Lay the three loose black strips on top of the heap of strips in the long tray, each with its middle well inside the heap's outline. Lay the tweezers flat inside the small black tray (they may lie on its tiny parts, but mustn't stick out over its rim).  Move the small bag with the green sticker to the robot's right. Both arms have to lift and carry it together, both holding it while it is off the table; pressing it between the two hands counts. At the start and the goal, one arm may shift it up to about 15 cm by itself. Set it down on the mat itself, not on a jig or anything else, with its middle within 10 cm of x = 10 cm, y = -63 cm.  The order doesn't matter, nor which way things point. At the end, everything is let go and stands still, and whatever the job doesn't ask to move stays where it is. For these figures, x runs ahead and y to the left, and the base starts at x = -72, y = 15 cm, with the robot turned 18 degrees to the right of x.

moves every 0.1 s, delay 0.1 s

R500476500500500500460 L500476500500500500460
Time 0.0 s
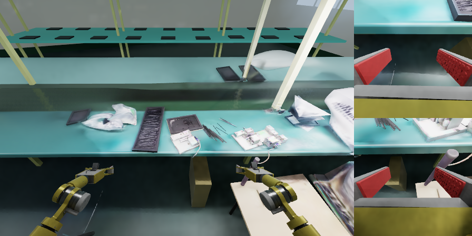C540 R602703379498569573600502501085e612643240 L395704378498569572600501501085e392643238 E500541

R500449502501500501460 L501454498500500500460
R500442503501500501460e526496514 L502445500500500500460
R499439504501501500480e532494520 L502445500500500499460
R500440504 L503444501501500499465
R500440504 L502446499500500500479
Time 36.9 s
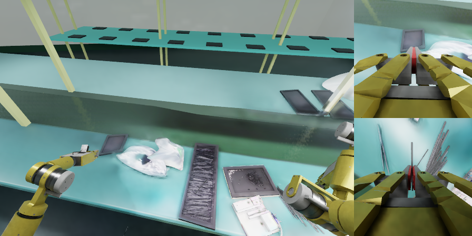C541 R661685338500600501426501433003e609625289 L392669376498569573600501502000e385644245 E500541

R449503554503475499500e491497507
R437504553503472500500e490496508
R427504550502470500500e489494510
R418505545501469500500e488493511
R413506537501469500500e486493511
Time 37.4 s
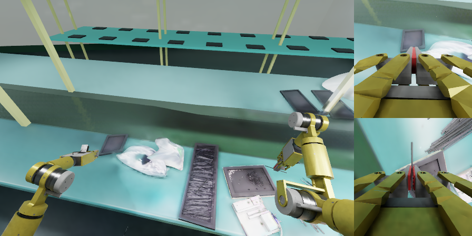C541 R623688368498600506474505404003e603622294 L392669376498569573600501502000e385644245 E500541

R408508528501469500500e484492510
R406510517500469500500e483492510
R408511507500470499500e483492510
R414511499499472499500e483491509
R421513491499473499500e482491509
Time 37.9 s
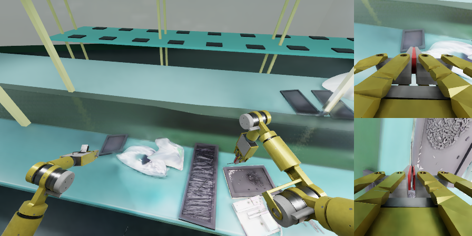C541 R579693376495600505525506403003e596618298 L392669376498569573600501502000e385644245 E500541

R430513485499475498500e482492507
R440513481498478497500e483492506
R450512480499481497500e484492506
R460511481499484498500e487494503
R467511482499486497500e487494503
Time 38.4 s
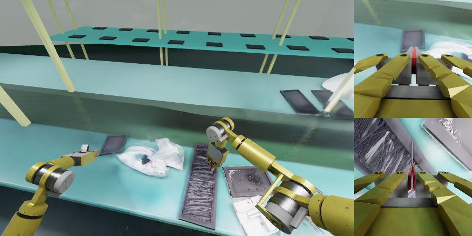C541 R544700366498600500565502424003e587614302 L392669376498569573600501502000e385644245 E500541

R477508486499489497500e490495503
R484506490500492499500e493497501
R491503495500496499500e497499500
R497501498e498498501
hold
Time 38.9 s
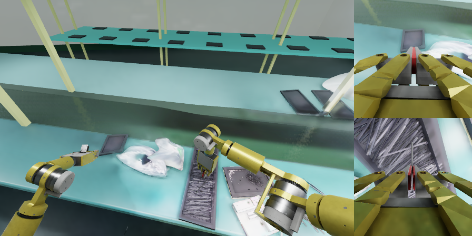C541 R537704361501600499574498432003e583612303 L392669376498569573600501502000e385644245 E500541

hold
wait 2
R500505500
R500510500
R500507499500500500512
R500502499500500500512e504499502
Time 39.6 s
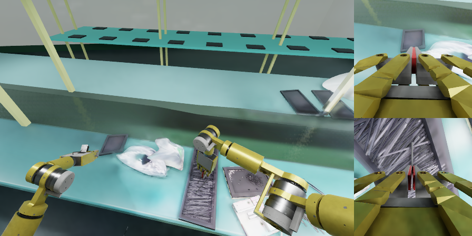C541 R536705362501600499574499432004e582611303 L392669376498569573600501502000e385644245 E500541

R500500500500500500509e504498503
hold
hold
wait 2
R500477500
R500453500
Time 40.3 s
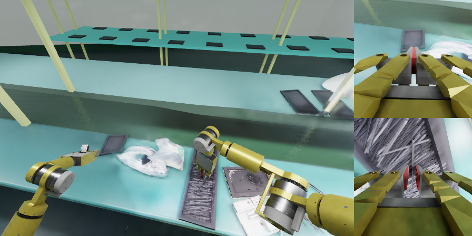C541 R536704361501600499574499433013e583611304 L392669376498569573600501502000e385644245 E500541

R499444502
R499445501e511482514
R499468502e509486511
R502493503
hold
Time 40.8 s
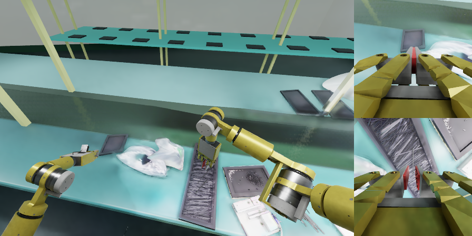C541 R536681362501600500574499433013e587605308 L392669376498569573600501502000e385644245 E500541

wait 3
R500500501500501501500e501501500
R503499505500504502500e502503499
R508498510501509503500e504505497
R513497514501513504500e507507496
R520496518501517505500e508509495
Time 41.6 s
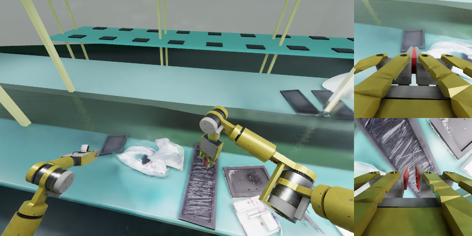C541 R538681365498600501568502426013e588607307 L392669376498569573600501502000e385644245 E500541

R528496522502521506500e509511493
R536499523501525506500e511513491
R544501521500528506500e510512491
R555503520501531506500e511515488
R565506516500533505500e512516486
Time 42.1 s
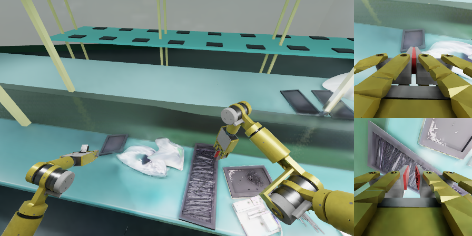C541 R560680378488599508522510403013e594614302 L392669376498569573600501502000e385644245 E500541

R571510508499534504500e511514486
R580513501499537504500e511516484
R583516490497537503500e509515484
R588520480496538502500e508514484
R585521470496537501500e507514483
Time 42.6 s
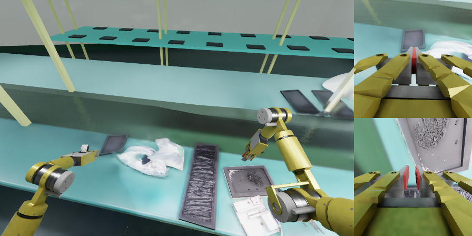C541 R603687377490599512454506411013e599621294 L392669376498569573600501502000e385644245 E500541

R582522460495537501500e506513483
R578523452495536500500e506512483
R569521447495533499500e504511484
R560518445494530499500e503509486
R550516446494526499500e503507489
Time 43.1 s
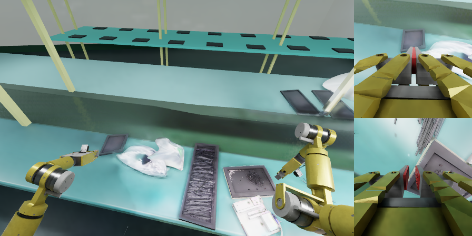C541 R640697354497600508412501452013e602627287 L392669376498569573600501502000e385644245 E500541

R541514449495523499500e502506489
R530510458496518499500e501505491
R522507467497513499500e501504494
R512504481498508499500e500502496
R504502492499503500500e500501499
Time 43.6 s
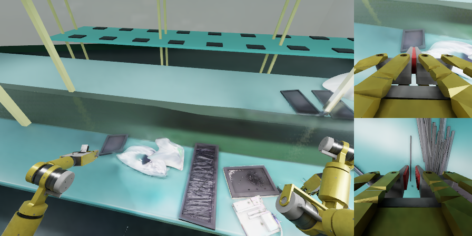C541 R657703333500600500401500485013e603630283 L392669376498569573600501502000e385644245 E500541

R501501498
hold
hold
hold
R501506499
R501512499
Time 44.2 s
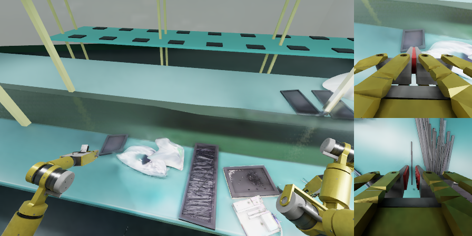C541 R658704331500600500401500486013e603630282 L392669376498569573600501502000e385644245 E500541

R500508499
R500505499
R500505500
R500505500500500500493
R500505499500500500493
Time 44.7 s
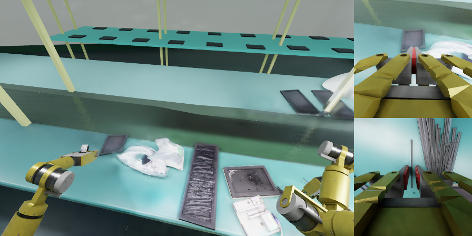C541 R658707331500600500401500486012e603630281 L392669376498569573600501502000e385644245 E500541

R500503499500500500495
R500499500
R500475500
R500452500
R502445503
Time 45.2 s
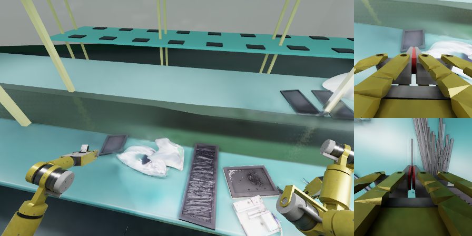C541 R658702330499600499401499486002e603630282 L392669376498569573600501502000e385644245 E500541

R502445503
R502469503
R501493502
hold
hold
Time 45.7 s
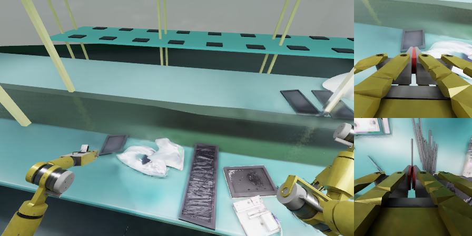C541 R659684331500600500401500486003e604626288 L392669376498569573600501502000e385644245 E500541

R499500502e500500500
R497499508501499499500e500500500
R493497517e499500500
R488496525502499498500e500500501
R483496531503498497500e499501500
R475496536503497498500e498500501
R468496540503497498500e499500502
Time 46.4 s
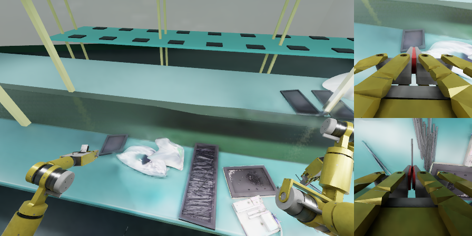C541 R652683343503600504401504484003e604626288 L392669376498569573600501502000e385644245 E500541

R461496541504497498500e498500502
R451497540504496499500e497500502
R442499538503496499500e496500503
R436501533502496500500e496499504
R428504527502495501500e495500503
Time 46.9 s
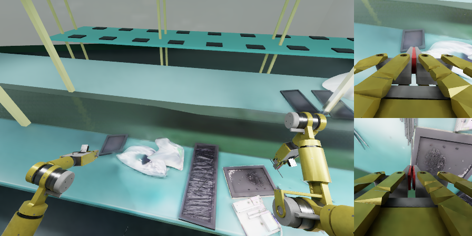C541 R626681365505599510402507480003e602626290 L392669376498569573600501502000e385644245 E500541

R423506519502495501500e493500502
R419509510501496501500e492500502
R417511500499496502500e492499503
R418513491498496502500e491499503
R422516483498496501500e490500502
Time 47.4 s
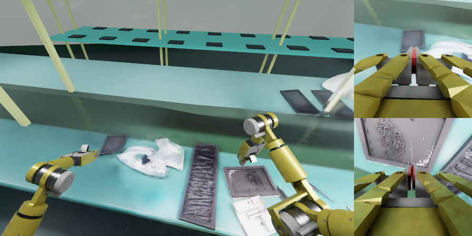C541 R584686370501599512404504474003e599625291 L392669376498569573600501502000e385644245 E500541

R427517475497497501500e490500501
R432518468496498501500e490500501
R441517465496498501500e491500500
R448517462497498500500e491501499
R456517462497498499500e491501499
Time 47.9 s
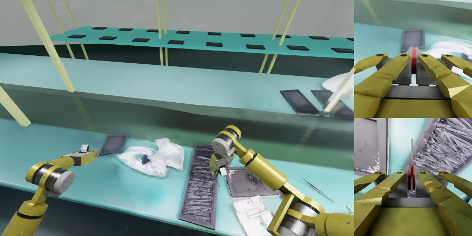C541 R547695355499600506404501471003e594625292 L392669376498569573600501502000e385644245 E500541

R464515465496498499500e492500500
R472512469497500499500e493500500
R479510473498500499500e495500499
R486508481e496500499
R493504489499500500500e497500500
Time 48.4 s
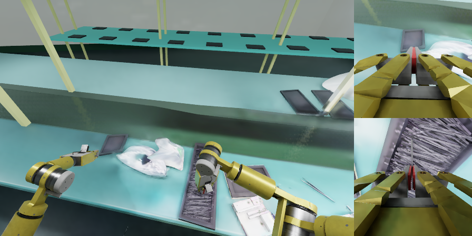C541 R531702338500600501405501470003e590626292 L392669376498569573600501502000e385644245 E500541

R498501496e498499501
hold
hold
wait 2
R500505500
R500510500
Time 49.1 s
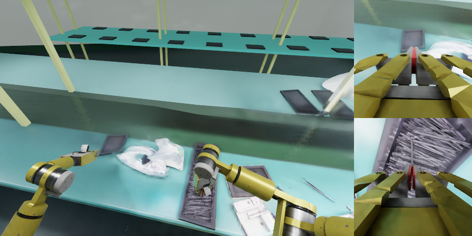C541 R530703336500600500405500470003e590626291 L392669376498569573600501502000e385644245 E500541

R500507500500500499512
R500502500500499499512
R499500500500499500509
hold
hold
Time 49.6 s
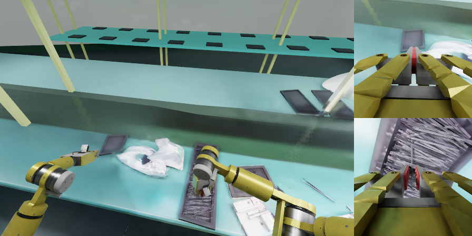C541 R530705336501600500405501470013e589625292 L392669376498569573600501502000e385644245 E500541

hold
hold
R500476500500500500521
R501452500500500500521
R500445501500500501515e492491508
R498445502e490488510
